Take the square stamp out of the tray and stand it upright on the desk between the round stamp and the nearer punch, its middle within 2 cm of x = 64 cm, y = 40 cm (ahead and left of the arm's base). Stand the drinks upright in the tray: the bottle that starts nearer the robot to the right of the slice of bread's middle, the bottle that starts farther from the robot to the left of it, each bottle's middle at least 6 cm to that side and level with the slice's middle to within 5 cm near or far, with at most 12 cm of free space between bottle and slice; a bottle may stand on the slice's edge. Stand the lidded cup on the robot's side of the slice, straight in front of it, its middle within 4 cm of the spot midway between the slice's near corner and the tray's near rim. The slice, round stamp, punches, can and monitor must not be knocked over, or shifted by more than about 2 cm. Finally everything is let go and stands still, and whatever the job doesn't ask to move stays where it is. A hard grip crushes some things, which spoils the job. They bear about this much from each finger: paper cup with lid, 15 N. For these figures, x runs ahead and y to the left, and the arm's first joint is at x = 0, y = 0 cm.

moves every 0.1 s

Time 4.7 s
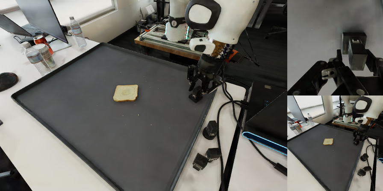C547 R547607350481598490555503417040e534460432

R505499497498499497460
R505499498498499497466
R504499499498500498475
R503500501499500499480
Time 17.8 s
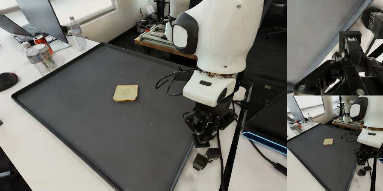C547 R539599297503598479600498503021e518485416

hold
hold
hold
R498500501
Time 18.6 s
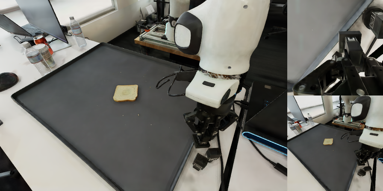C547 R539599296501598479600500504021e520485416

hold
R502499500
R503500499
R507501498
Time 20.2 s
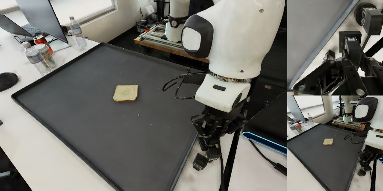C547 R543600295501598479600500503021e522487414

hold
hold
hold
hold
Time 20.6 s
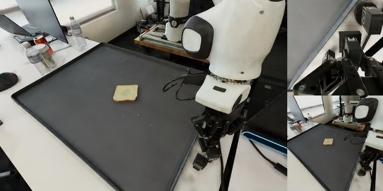C547 R543600294501598479600500503021e522488414

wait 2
R500501501
R500502501
R500505501
R500508501
R501507501
R501508500
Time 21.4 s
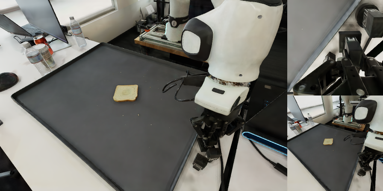C547 R543602295501598480600500504021e522488413

R501508499
R501506498
R501507497
R501508496
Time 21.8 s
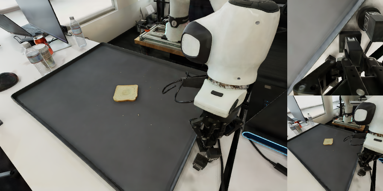C547 R543604295500598481600500504021e522489413

R501506496
R501507496
R501507495
R501506495
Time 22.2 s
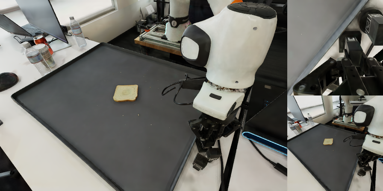C547 R542606296500598482600501504021e522490412

R502506495497500499490
R502504495497500499490
R502504495
R502504496
R502504496
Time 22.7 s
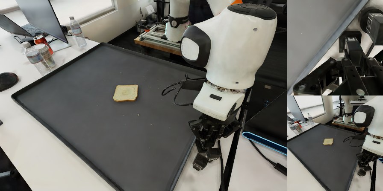C547 R542606295500598481600501504021e522490412

R502504496
R502504497
R502504499
R500500500
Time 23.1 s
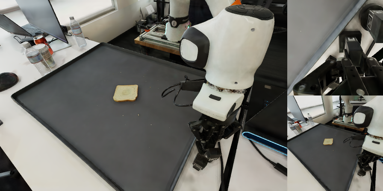C547 R543606294500598479600501504021e522491412

hold
hold
hold
R500500500500500500528
R500500501500500500528
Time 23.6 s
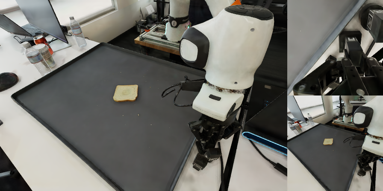C547 R543606294500598479600500504025e522491412

R500500501500500500528
R500499500500500500519
R500496500500500500510
R500495499
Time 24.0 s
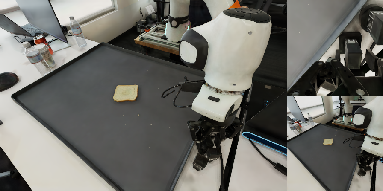C547 R543607294501598479600500504049e522491412

R499495499
R500496500
R500496501
R501497501
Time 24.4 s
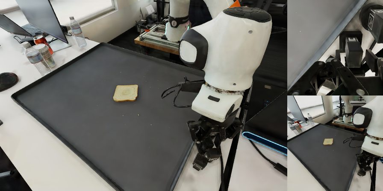C547 R542607294501598479600500504048e522491412

R500497502
R500498502
R500499502
R500499502
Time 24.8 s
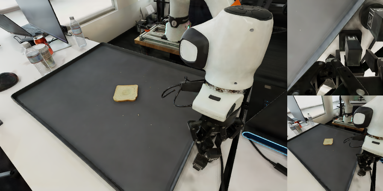C547 R543606294501598478600500504048e522491412

R500500503
R500500503
R500500503
R500500503
R500500503
R500501503
R500500503
R500500502
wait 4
R500494500
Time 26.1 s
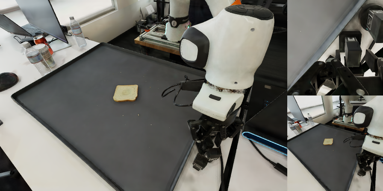C547 R543606294500598479600500504048e522491412

R500488500
R500471500
R500456501
R495446504501498501500
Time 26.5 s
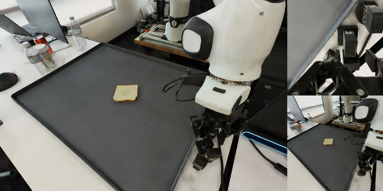C547 R543598293501598479600500503048e523487414

R490442507502498502500
R478449516504496503517
R468458522506494504517
R452472532509492505515
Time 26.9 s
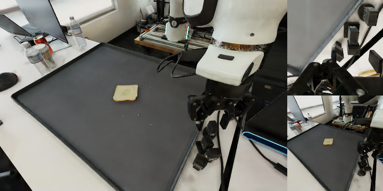C547 R539584296498598483600502505060e523479419

R441482538511491507506
R432489543512489507500
R429492544513489508500
R428493545513488508500
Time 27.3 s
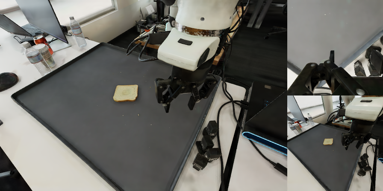C547 R516579310491600497598510516066e519472426

R428492545513488508500
R428492544513488508500
R427491543514488509500
R426491543514487510500
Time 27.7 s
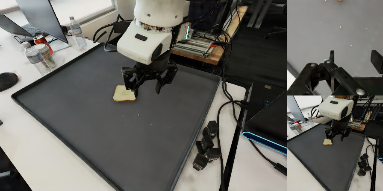C547 R497577323484598509596513526066e516469430

R425491542513487510500
R425491541513486510500
R424492541513486510500
R424492541514486510500
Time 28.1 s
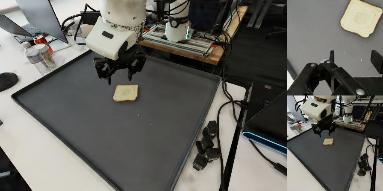C547 R472574339473593523590516541066e514467434

R424492540514487510500
R424492540514487510500
R424492539514486510500
R424492539514486510500
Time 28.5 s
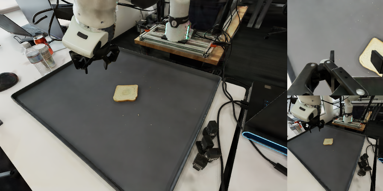C547 R449572353462586533583517553066e511467436

R424492539514486510500
R425492539514486510500
R425492538514486510500
R426493537514486510500
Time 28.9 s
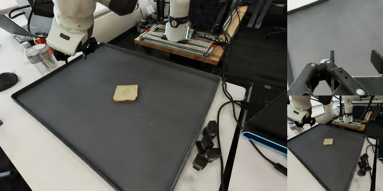C547 R427568368450576542576515563066e508467438

R426494535514485509500
R427497532513485509500
R427501528513484508500
R429506525513484508500
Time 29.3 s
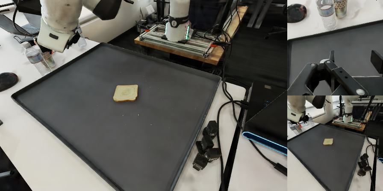C547 R405564383439563547567511573066e505468440

R430510522513484508500
R432515519513484508500
R433517517513484508500
R439517511512485507500
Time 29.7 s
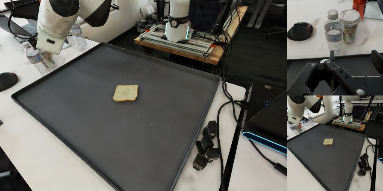C547 R389565393429552548559506580066e502470441

R444516506510486506500
R456514497507488504500
R466513491505490503500
R477511485503492501500
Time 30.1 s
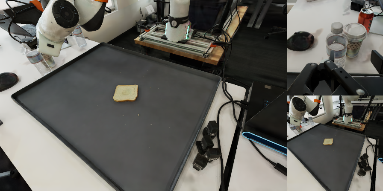C547 R376566401423543548553500585066e498474441

R484510481501493501500
R487510480500494500500
R489510480500494500500
R489510480500494500500
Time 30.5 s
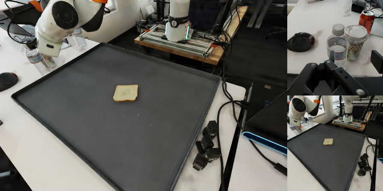C547 R375566400423542547552499586066e497475441

R489511481500494500500
R491510484500496500500
R493508489
R496504493
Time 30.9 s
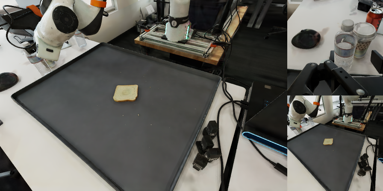C547 R373569397421542544549499587066e496477440

R498500496
R500497499
R501497501
R502498502
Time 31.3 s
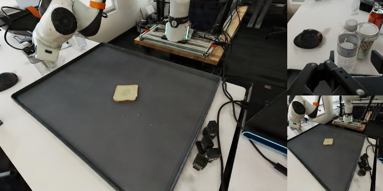C547 R372569395420542544548499588066e495478439

R503498503
R503499503
R503499503
R503499503
R503499503
R503499503
R503499502
R503499502
R503499502
R502499501
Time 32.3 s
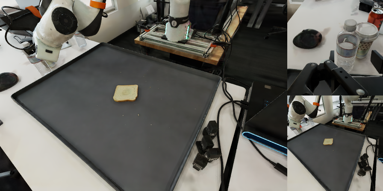C547 R373569396421542544548499588066e496478439

R502499501
hold
hold
hold
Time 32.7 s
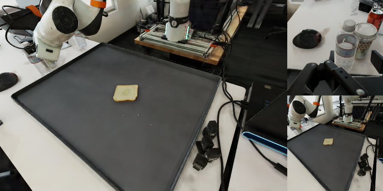C547 R373569396421542544548499588066e496477439

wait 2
R496500502
R492500504
R482500510
R474500514
R465500517
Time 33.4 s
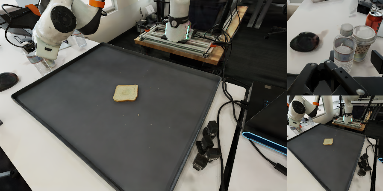C547 R370568400421541545549499587066e495478440

R459501518
R457503517
R457507514
R459509510
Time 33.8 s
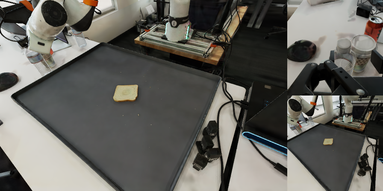C547 R361567407421542545550500587066e492479443

R461511507
R467510503
R472509500
R479508497
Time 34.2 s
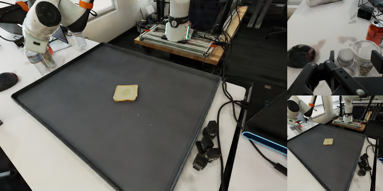C547 R355568410421542545550500587066e489482444

R483507495
R486507494500498500460
R488506495500498500460
R488506496500498499460
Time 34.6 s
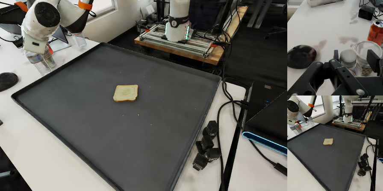C547 R354568410421542545549500587054e489483443

R489506496500498500460
R489505497500499500460
R492504498500499500466
R495504498500499500470
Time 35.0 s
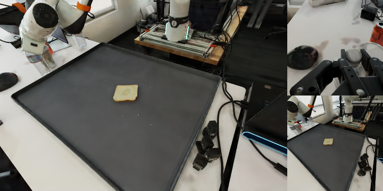C547 R351568409420542544548500588031e487485443

R498504499500500500470
R500504499499500500470
R501504500
R502504500
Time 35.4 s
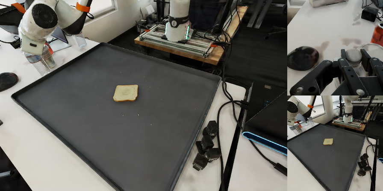C547 R350568409420541544548500588030e487486443

R502504500
R502504499
R502501499
R503497499
R503488499
R503479499
R503470499
R503461500
R504458501
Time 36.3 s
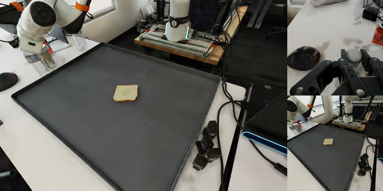C547 R350568409420542543547500588030e487486444

R504457502
R505463502
R506470503
R507475503
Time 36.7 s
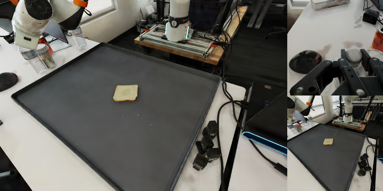C547 R349563408420542543547501588030e487484445

R507477503
R507478503
R507477503
R507478504
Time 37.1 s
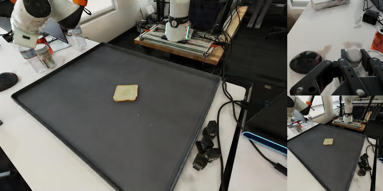C547 R349561408420542542547501588030e488483445

R507482504
R507489504
R506497503
R504502502
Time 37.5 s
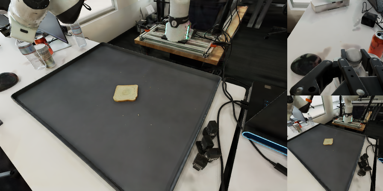C547 R351556409420543542547501588030e489480446

R502503501
hold
hold
R497499499
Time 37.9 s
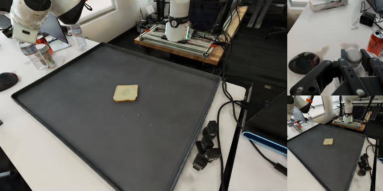C547 R352557409421543543548499588030e490479446

R497499500
R497499500
R497499499
R497500498
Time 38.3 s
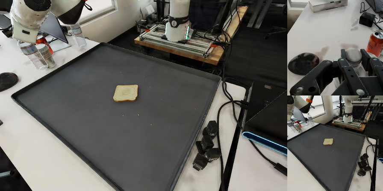C547 R352557410421542544548500588030e490479446

R497500498
R497500498
R502500496
R507501495500499500490
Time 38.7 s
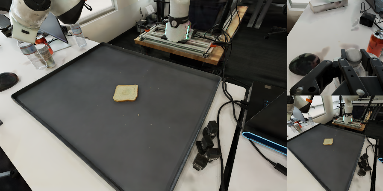C547 R352557409420542543548500588030e490479445

R520502489500498500490
R533502485501497500490
R552501479501496499490
R567498476501495500490
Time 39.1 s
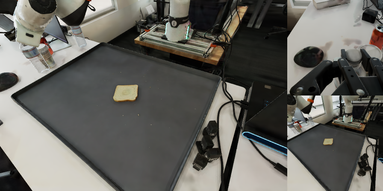C547 R359559402420543541546501589030e493477443

R579495474502493500490
R586493475502493500490
R589493476502492500490
R590494477501492500490
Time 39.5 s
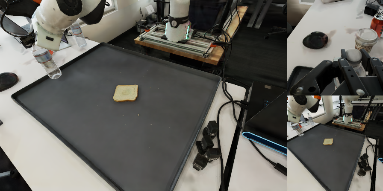C547 R381559391417543537541501591030e503469441

R589494478501492500490
R588494478501492501490
R587493478502492501490
R585493477502492501490
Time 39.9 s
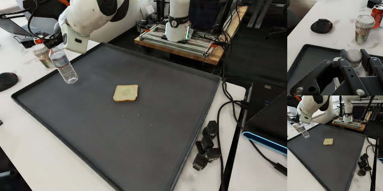C547 R402559382416543532535501594030e513462442

R584493477502492501490
R583494477501492501490
R583494477501493500490
R583494477501493500490
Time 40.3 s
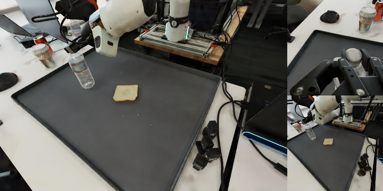C547 R426559371413542525528500596030e522458441

R582494477501493500490
R581494476501493501490
R580494476501493501490
R579495476501494501490
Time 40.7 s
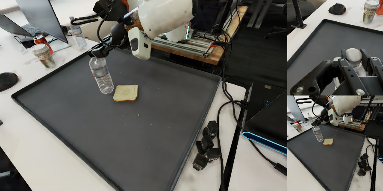C547 R453559359411543518520500598030e530456440

R578495475501494500490
R577495474501494500490
R571495475501494501490
R565495475501495501490
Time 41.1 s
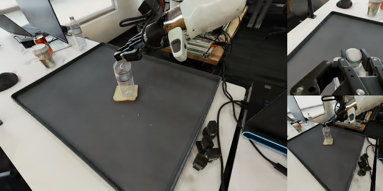C547 R477558351410543512514500599030e536456437

R555497476501497501490
R547499477
R536505481
R529510483
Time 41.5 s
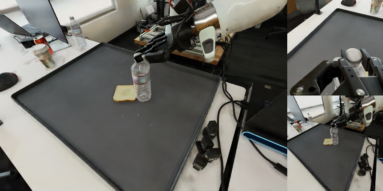C547 R492557345410542510511500599030e540458434

R518520489
R510527492
R505529496
R502527497
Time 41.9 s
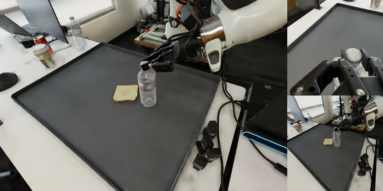C547 R495564344410543511512500599030e541461430

R500519496
R500512495
R499504494
R500504495
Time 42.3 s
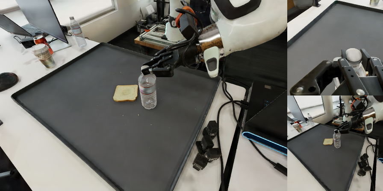C547 R496568344410543512513499599030e540463427

R500504496500498501540
R500503496500498501540
R500503496500498501540
R500504497500498501540
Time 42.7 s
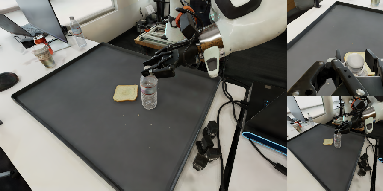C547 R495568343410542511513500599048e540463427

R501506498500499500540
R501506499500499500533
R501506500501500500524
R501504500500500500516
